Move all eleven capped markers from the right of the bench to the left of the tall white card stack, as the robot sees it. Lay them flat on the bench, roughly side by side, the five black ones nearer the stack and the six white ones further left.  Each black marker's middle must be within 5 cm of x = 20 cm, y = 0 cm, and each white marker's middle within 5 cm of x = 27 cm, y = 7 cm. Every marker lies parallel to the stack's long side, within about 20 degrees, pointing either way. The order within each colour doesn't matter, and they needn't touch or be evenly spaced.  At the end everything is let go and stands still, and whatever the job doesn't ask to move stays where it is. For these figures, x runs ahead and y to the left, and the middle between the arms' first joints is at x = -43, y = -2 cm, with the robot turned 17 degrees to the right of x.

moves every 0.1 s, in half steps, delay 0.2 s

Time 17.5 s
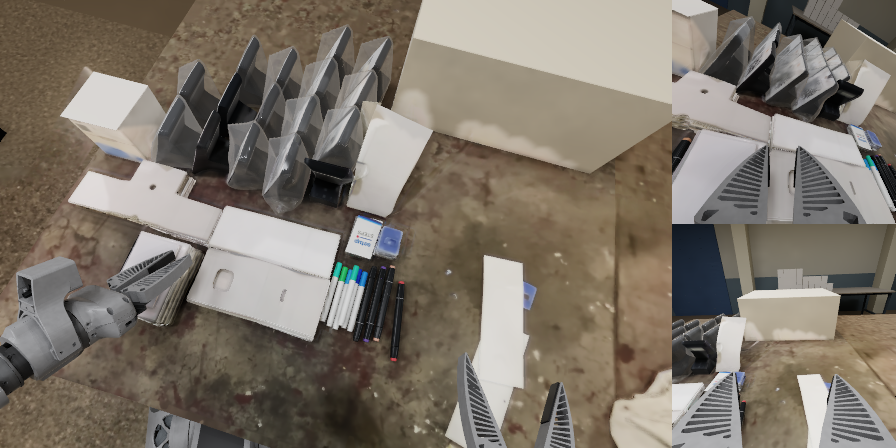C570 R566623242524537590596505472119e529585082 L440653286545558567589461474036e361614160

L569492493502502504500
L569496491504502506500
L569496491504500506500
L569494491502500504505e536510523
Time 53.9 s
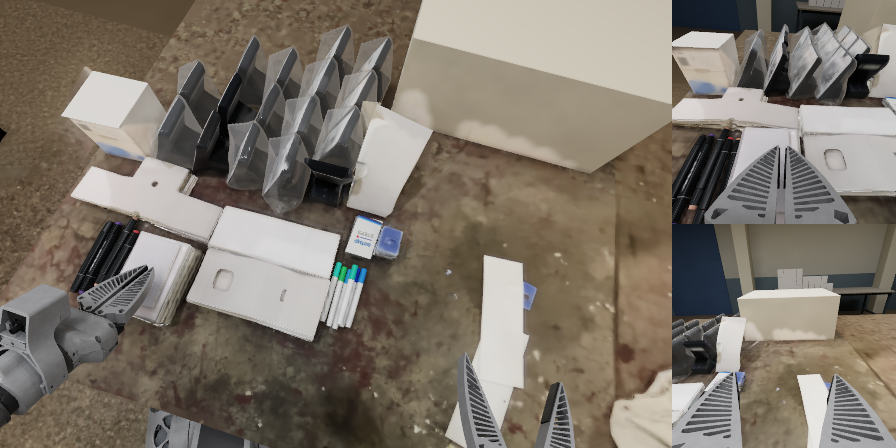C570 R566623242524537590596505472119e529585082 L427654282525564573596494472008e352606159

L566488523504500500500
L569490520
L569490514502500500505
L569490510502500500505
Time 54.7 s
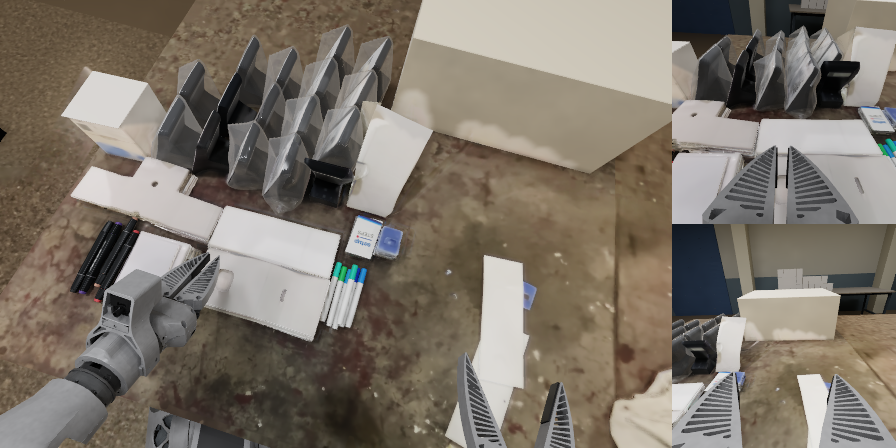C570 R566623242524537590596505472119e529585082 L456653285525563573596496471014e373616174

L570490498502500500500e574522506
L572490498e578522502
L583500485498502498506
L575500488500500498506
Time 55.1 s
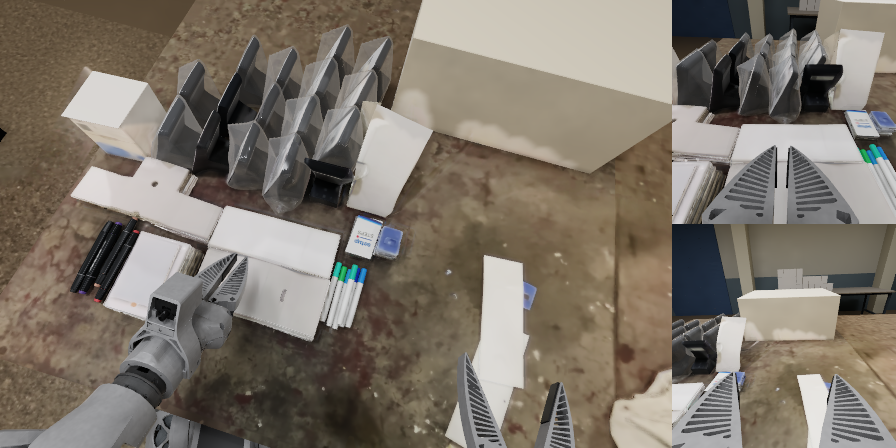C570 R566623242524537590596505472119e529585082 L470652284525562574595497470015e385619177

L571496494500500498505
L569494495e573510492
L569500495e578512482
L580514478498500498500
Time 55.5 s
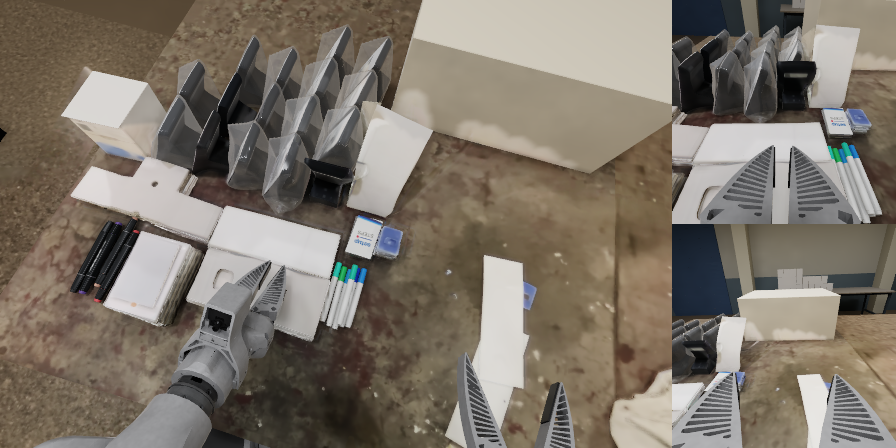C570 R566623242524537590596505472119e529585082 L481652284524562575596499471020e396620178

L574520480
L565522487
L561528489502498498500e556502476
L557528491e557504470
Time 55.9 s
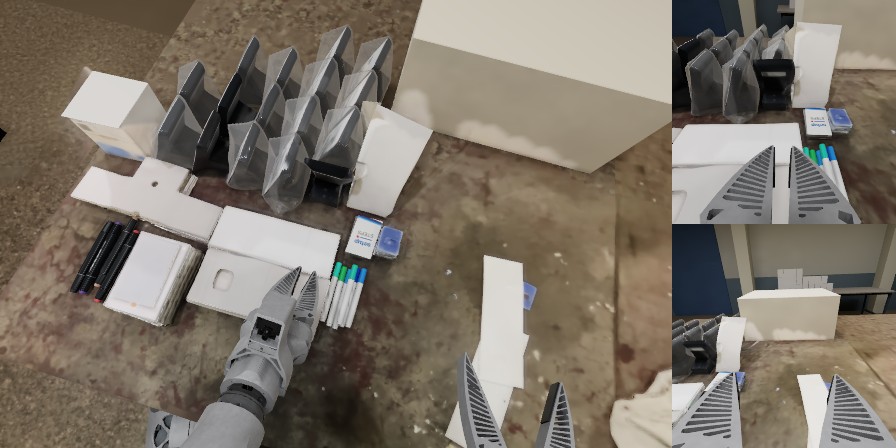C570 R566623242524537590596505472119e529585082 L497657280524562575596499470020e409621175

L546524480498498498500
L533518487
L533518491
L533520493
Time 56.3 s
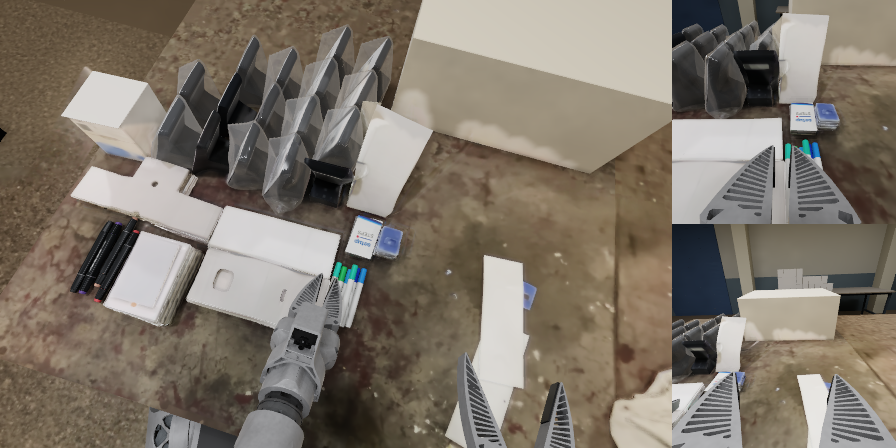C570 R566623242524537590596505472119e529585082 L505661278523561576596500471020e415621173

L522512496e525498484
L520508498e525500484
L523512490
L519508491
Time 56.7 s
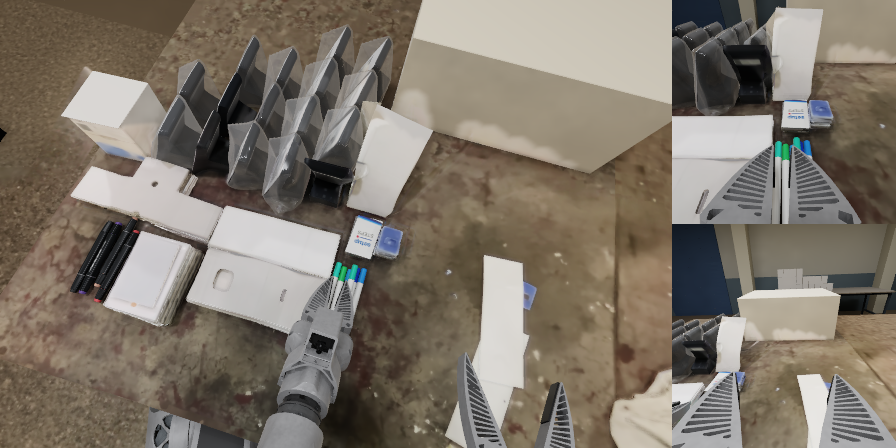C570 R566623242524537590596505472119e529585082 L509665277523561576596500472020e419620172

L514504495
L512504497
L512504497500498498500
L514504497
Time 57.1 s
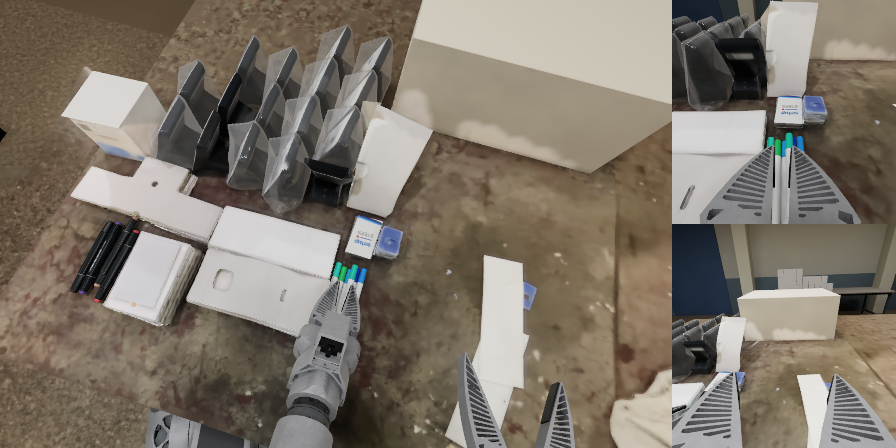C570 R566623242524537590596505472119e529585082 L512667276523562575596500471020e421620171

L512504497
L508502499
L504498498
L502496500
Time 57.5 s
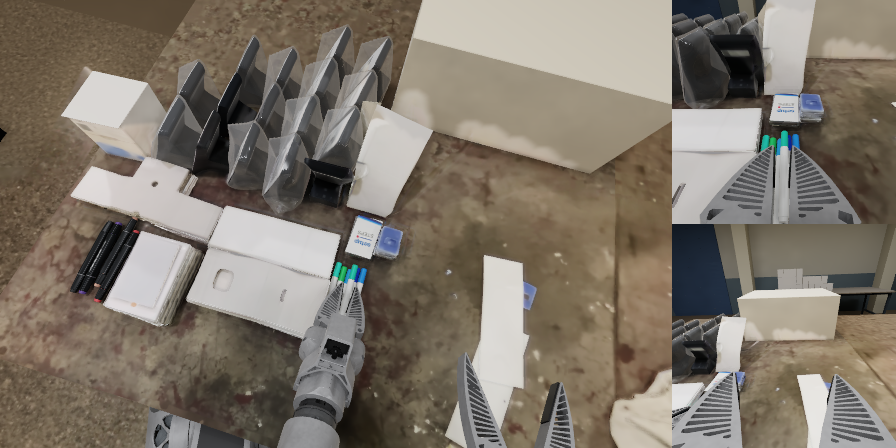C570 R566623242524537590596505472119e529585082 L514668276523562576596499472020e422619171

L502496500
L502496500
L502496500
hold
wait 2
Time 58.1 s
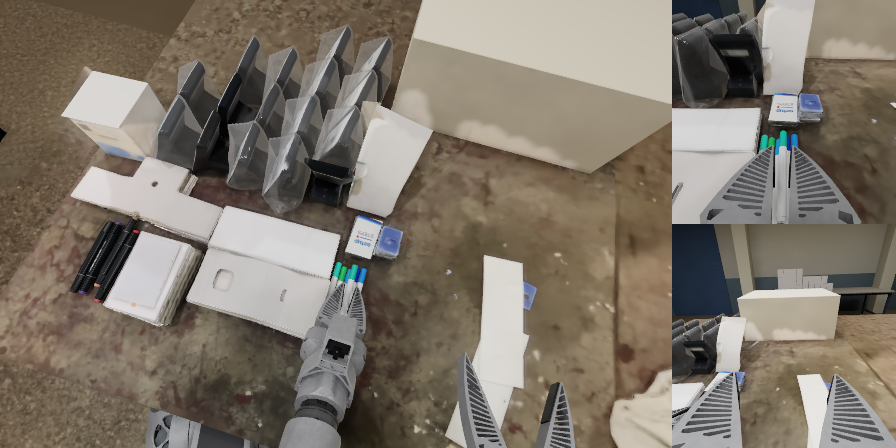C570 R566623242524537590596505472119e529585082 L514668276523561576596499472020e422619171

L500512500
L500526502
L500534498
L498530500
L498520500
L498514500
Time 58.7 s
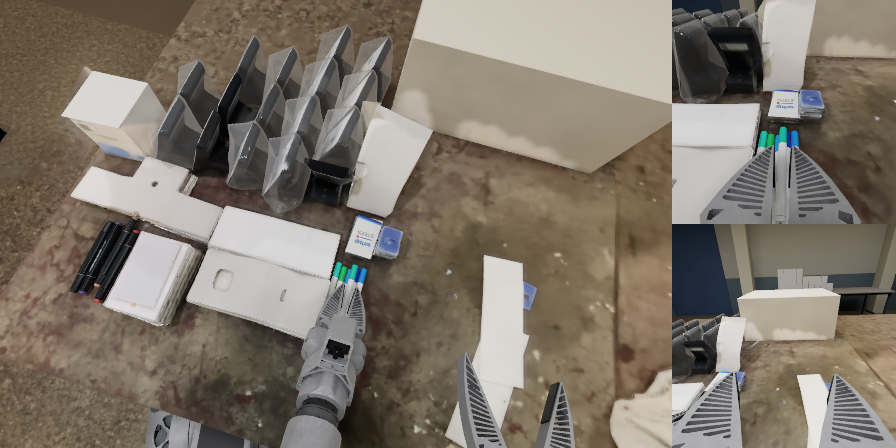C570 R566623242524537590596505472119e529585082 L514672276523561576596498473020e422620171

L500508500
L500506500
L500504500500500502486
L500504500500500502486
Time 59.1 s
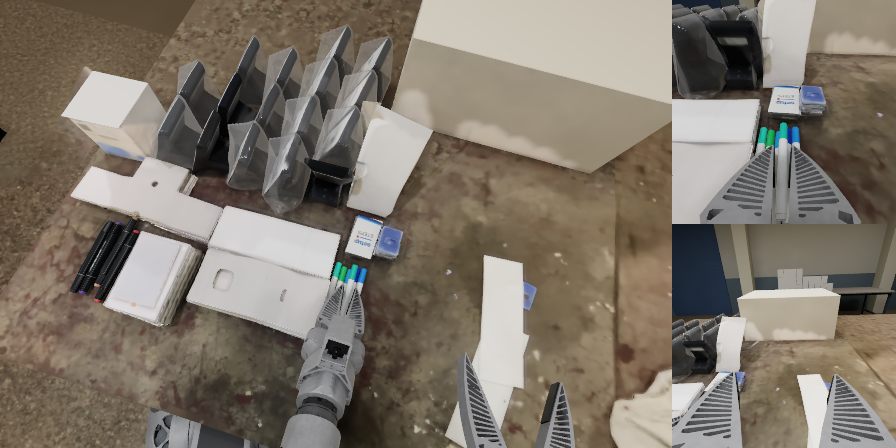C570 R566623242524537590596505472119e529585082 L514673276522561576596499473020e422620171

hold
hold
hold
L500498500
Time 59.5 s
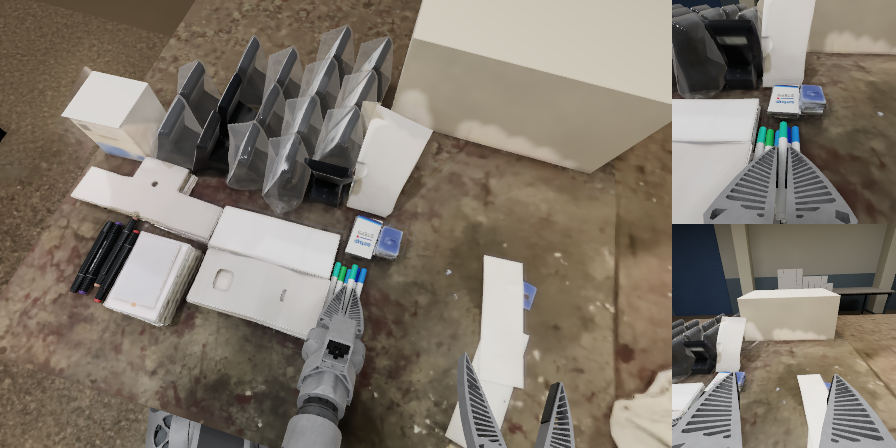C570 R566623242524537590596505472119e529585082 L514674276522561576596499473010e422619171

L500496500
L500480500
L500466500
L502450500
L502440498
L504460498
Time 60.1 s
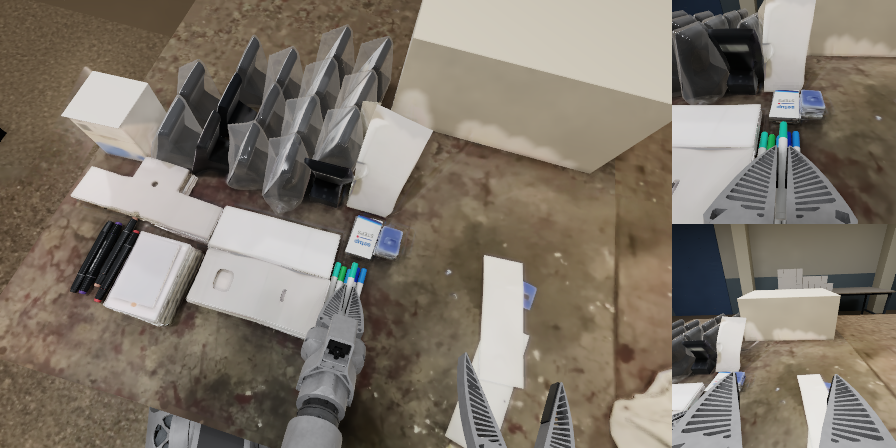C570 R566623242524537590596505472119e529585082 L514668276522561576596500473010e423619171

L504486498
hold
hold
L480486504500500498490
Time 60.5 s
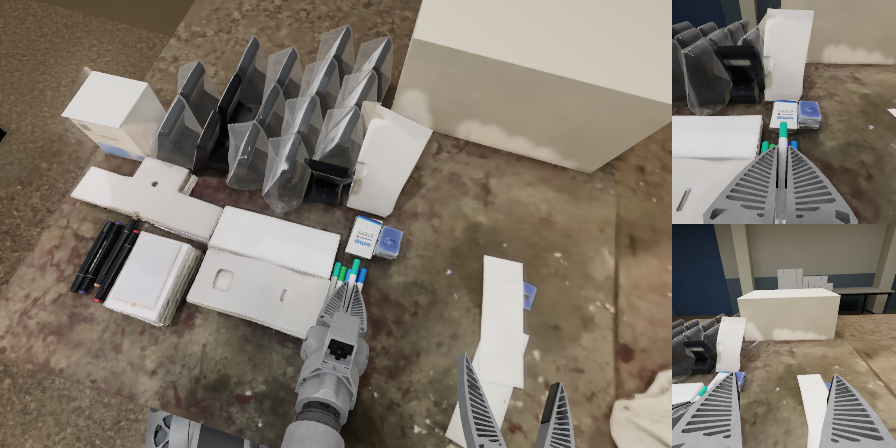C570 R566623242524537590596505472119e529585082 L514663276522561576596500473010e423619171

L459472509500502496490
L445470512
L441470511498504498490
L439474509
L437478509e469512489
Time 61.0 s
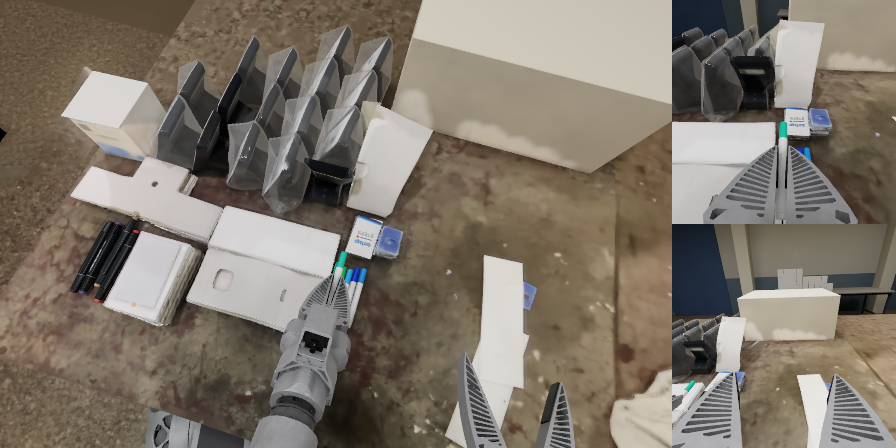C570 R566623242524537590596505472119e529585082 L504656279524561576596497472010e418621170

L437486507498502498490
L435490507
L435498505
L435502505
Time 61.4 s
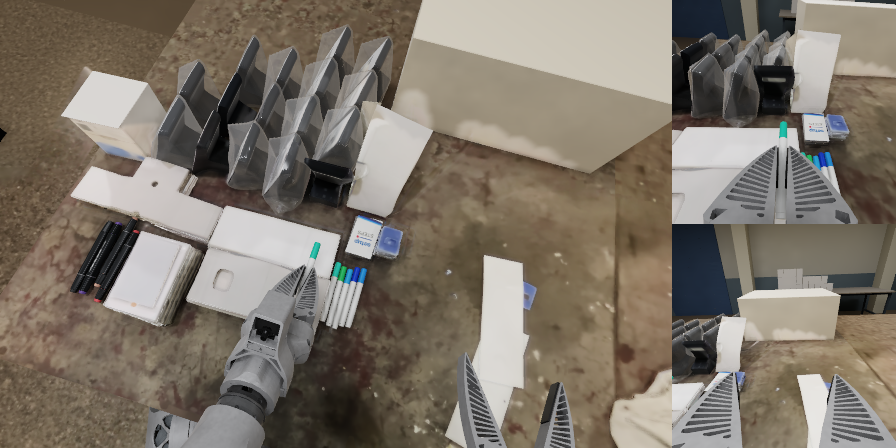C570 R566623242524537590596505472119e529585082 L489651282526561575596496471010e409623169

L433504505
L433504505500500500490
L433506505
L433506505
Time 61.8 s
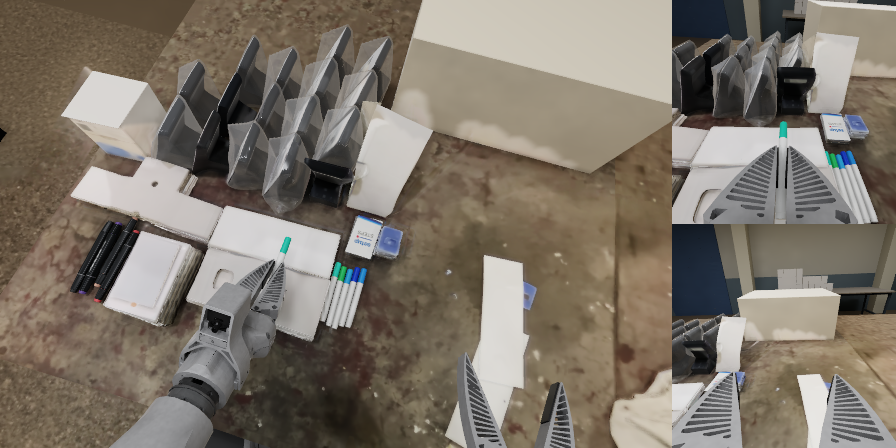C570 R566623242524537590596505472119e529585082 L477651284525561575596495471010e402624167

L433506505498500500490
L433504505
L433504505e436492497
L433504505500500500490e430488496
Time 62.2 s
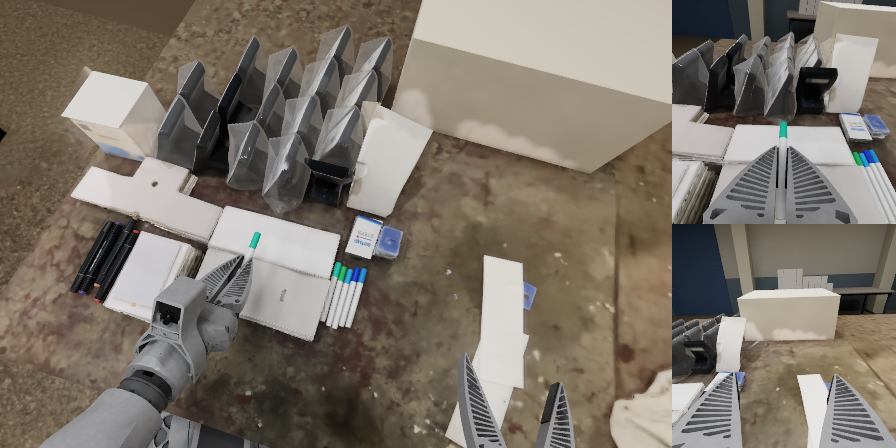C570 R566623242524537590596505472119e529585082 L462651285526561575596494472010e391624166

L423500514
L429500512500498500490
L433502509
L435504505e430476492
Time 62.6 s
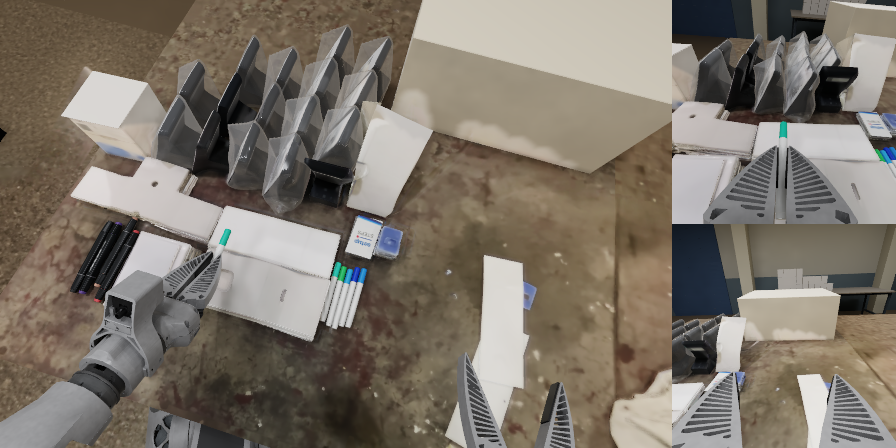C570 R566623242524537590596505472119e529585082 L447651288525561575596494473010e379621164

L433506505500500500490e422470492
L418502516
L427504512
L433506509498500498490
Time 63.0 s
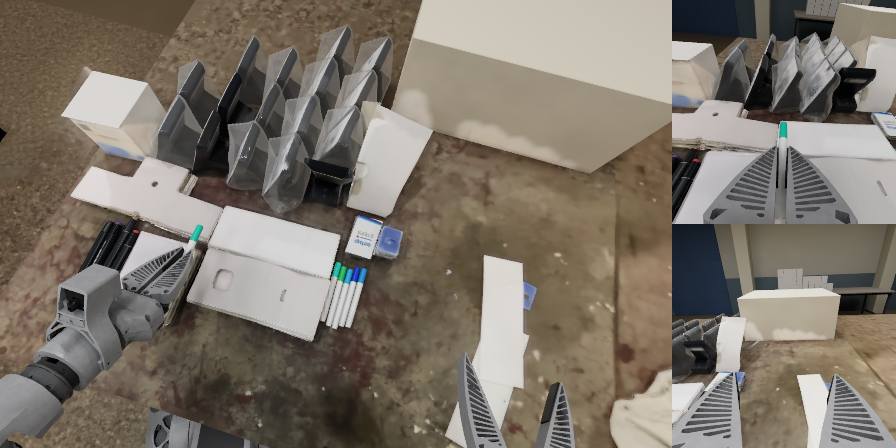C570 R566623242524537590596505472119e529585082 L435651289525561575596493473010e368618163

L433506511e437460489
L431508511e435456491
L422504516500498500490
L429504514
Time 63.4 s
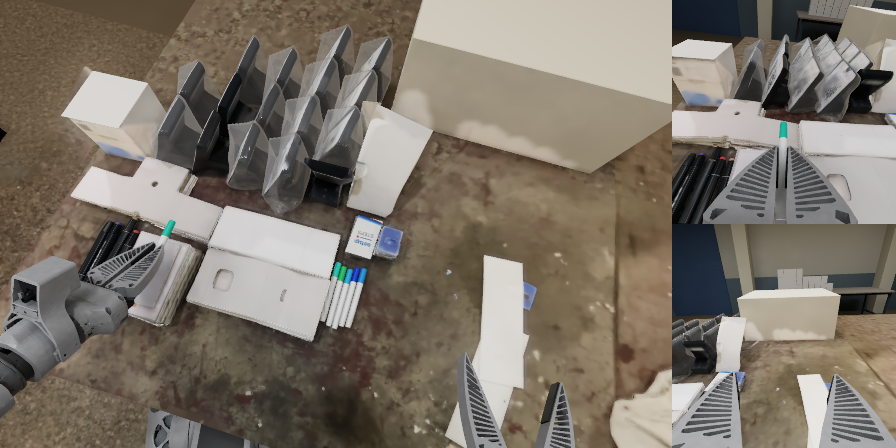C570 R566623242524537590596505472119e529585082 L422652291526561575596492473010e358612160

L431508511
L429508510
L429514512498498500490e461460487
L429520512e465462489
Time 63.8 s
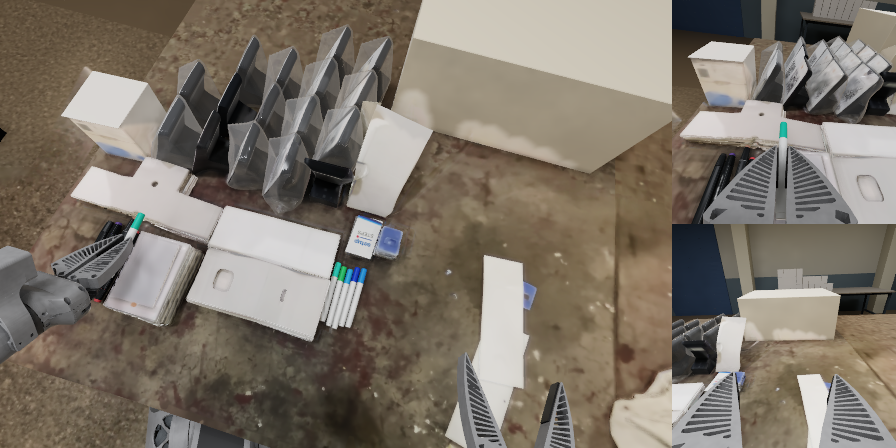C570 R566623242524537590596505472119e529585082 L408652294527561575596490473010e349605158

L431524512
L431530512
L435534511500500498490
L437536511
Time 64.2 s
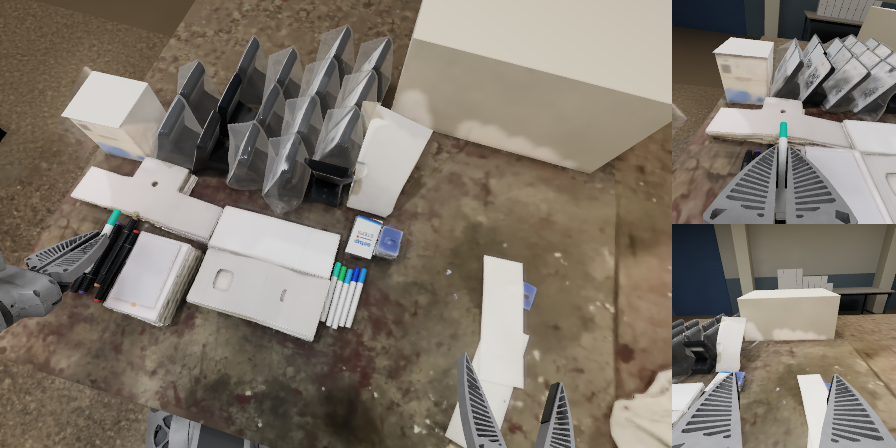C570 R566623242524537590596505472119e529585082 L395657297527561575596490474010e344598156

L435540511
L439540511
L461524507
L473522506
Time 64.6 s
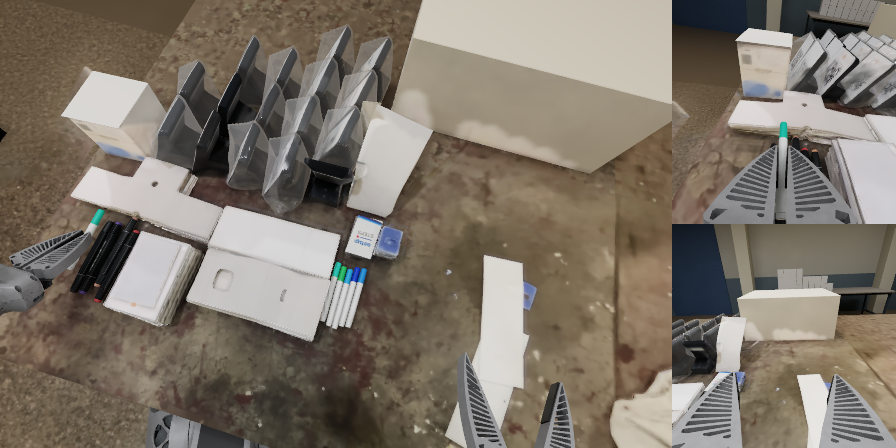C570 R566623242524537590596505472119e529585082 L383664299528561574596489474010e341595155

L475526506
L473528506
L481518507
L490516505
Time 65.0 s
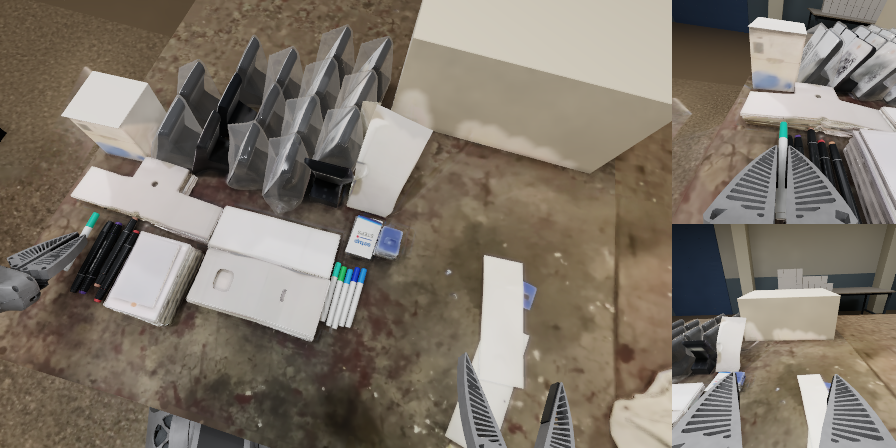C570 R566623242524537590596505472119e529585082 L379670300527561574596489474010e341595156

L496514504
L498514502
L500512502
L500510502
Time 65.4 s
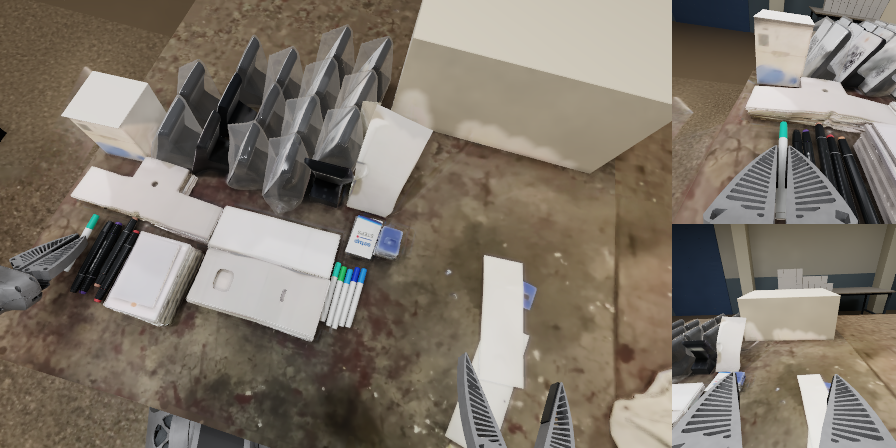C570 R566623242524537590596505472119e529585082 L377673300527561574596489474010e341595156

L500510502
L500510504
L502510504
L502504502
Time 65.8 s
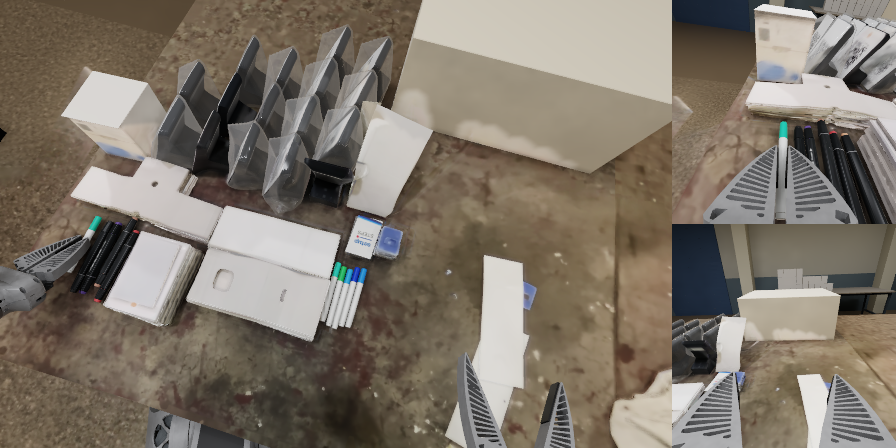C570 R566623242524537590596505472119e529585082 L377676300527561574596489474010e342596157

L502500502500500500514
L500498502500500500506
hold
hold
